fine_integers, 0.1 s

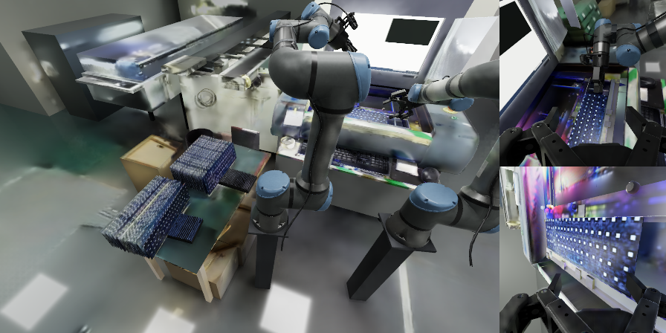R 569 -288 434, 19 78 -60, -12 -59 -80, 88. L 555 -68 691, 17 -81 -56, -97 -5 -22, 88. Camera -579 292 1007, 74 8 -67, 11 -99 0
56892,-28836,43440,-22084,2359,-1461,8760,55497,-6775,69105,16441,-17583,10988,8758

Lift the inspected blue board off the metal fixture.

58585,-30514,41837,-20937,2659,-1479,8760,55501,-6772,69101,16431,-17598,11001,8759
